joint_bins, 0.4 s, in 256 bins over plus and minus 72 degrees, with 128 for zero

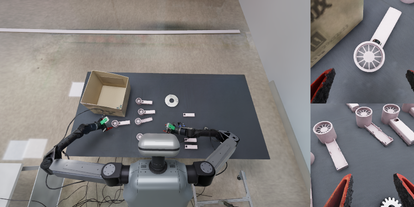R joints 7 125 -40 -61 -36 32, 315 -79 128, 29 77 -57, 93 -36 -2, 47. L joints -15 94 -65 -6 32 36, 361 411 109, 36 -47 -80, -81 -59 -1, 81. Camera 73 28 1246, 39 -2 -92, -1 -100 2

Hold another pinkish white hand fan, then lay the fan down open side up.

130 132 125 138 131 116 127 132 131 125 132 126 125 217
